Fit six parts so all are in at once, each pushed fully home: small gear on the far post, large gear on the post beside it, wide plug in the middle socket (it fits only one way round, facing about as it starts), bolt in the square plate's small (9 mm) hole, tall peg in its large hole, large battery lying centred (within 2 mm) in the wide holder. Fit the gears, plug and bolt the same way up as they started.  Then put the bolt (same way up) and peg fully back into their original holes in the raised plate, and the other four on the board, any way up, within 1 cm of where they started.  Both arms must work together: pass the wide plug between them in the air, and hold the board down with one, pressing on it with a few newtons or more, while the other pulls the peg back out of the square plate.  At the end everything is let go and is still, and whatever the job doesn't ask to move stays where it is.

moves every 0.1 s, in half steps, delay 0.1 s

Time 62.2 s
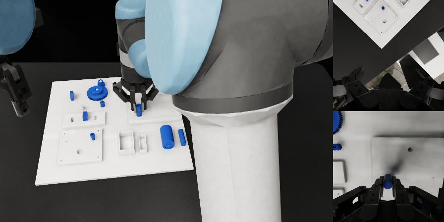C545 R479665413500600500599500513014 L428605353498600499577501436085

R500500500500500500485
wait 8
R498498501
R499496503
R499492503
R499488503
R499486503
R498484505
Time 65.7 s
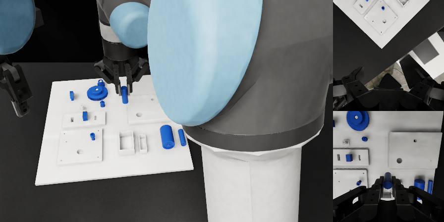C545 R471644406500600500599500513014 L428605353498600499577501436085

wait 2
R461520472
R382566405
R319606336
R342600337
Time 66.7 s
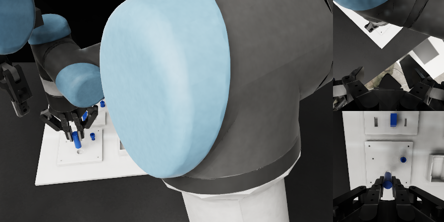C545 R443659381499600500599501513014 L428605353498600499577501436085

R504508498
R504506498
R502504499
hold
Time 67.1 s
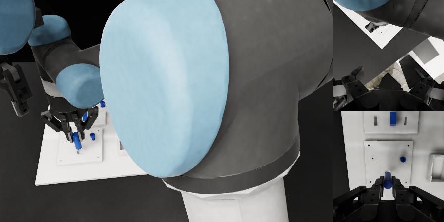C545 R443660380500600500599500513014 L428605353498600499577501436085

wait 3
R502506499
R503510497
R505512496
R504508498
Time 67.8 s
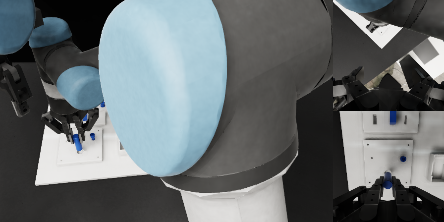C545 R443661380500600500599500513014 L428605353498600499577501436085

R502508499
R500510500
R498508501
R498506501
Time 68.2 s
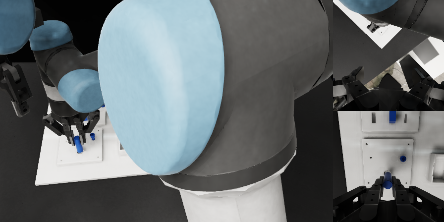C545 R443662380500600500599500513014 L428605353498600499577501436085

R500506500
R498504501
R498504501
hold
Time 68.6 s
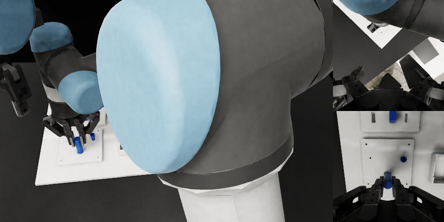C545 R443663380500600500599500513014 L428605353498600499577501436085

R500502500
R500502500
R500504500
hold
R500504500
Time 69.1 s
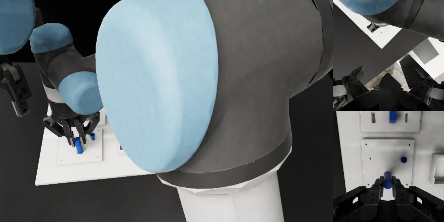C545 R443664380500600500599500513014 L428605353498600499577501436085

hold
R500504500
hold
R500504500
R500504500
R500504500
R499504498
R499506498
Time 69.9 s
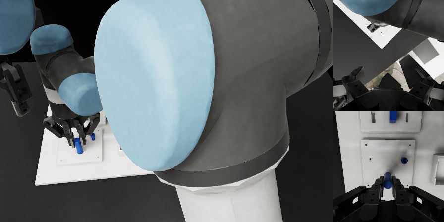C545 R443664380500600500599500513014 L428605353498600499577501436085

R500506500
R500504500
hold
R500502500
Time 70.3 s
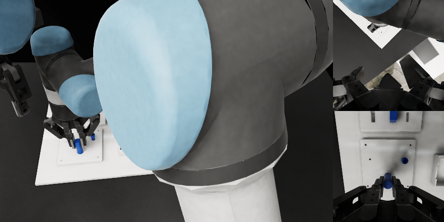C545 R443665380500600500599500513014 L428605353498600499577501436085

hold
R500502500
R500502500
R500504500
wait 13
R500500500
R500500500500500500537
R499500498500500500537
R500496500500500500537
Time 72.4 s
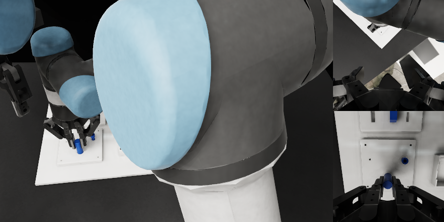C545 R443666380500600500599500513020 L428605353498600499577501436085

R500490500500500500525
R500476500500500500513
R498462501
R498444501502500499534
